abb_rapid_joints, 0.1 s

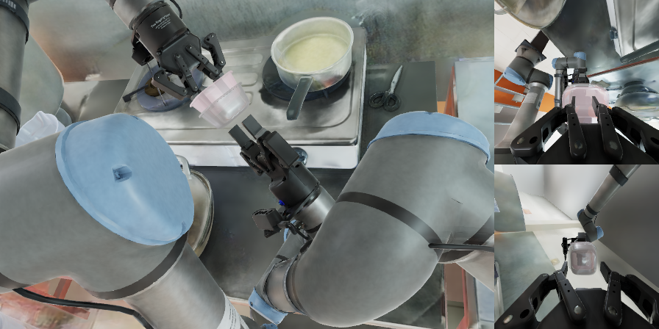R joints -23 -144 -99 106 82 -93, 414 220 343, 41 60 69, -31 -62 72, 69. L joints -66 -102 -72 -138 70 -29, 442 256 385, -44 -58 -69, 85 -52 -10, 36. Camera 11 -23 843, 51 34 -79, 20 -94 -27
T_ROB_R: MoveAbsJ [-23.5,-143.7,-98.5,105.8,82.0,-93.0], vmax, fine, tool0;
T_ROB_R: g_MoveTo 69.2;
T_ROB_L: MoveAbsJ [-65.8,-101.8,-72.4,-138.2,70.0,-29.4], vmax, fine, tool0;
T_ROB_L: g_MoveTo 36.2;

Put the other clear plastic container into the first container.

T_ROB_R: g_MoveTo 69.4;
T_ROB_L: MoveAbsJ [-65.5,-102.4,-71.0,-139.1,70.3,-29.1], vmax, fine, tool0;
T_ROB_L: g_MoveTo 36.8;
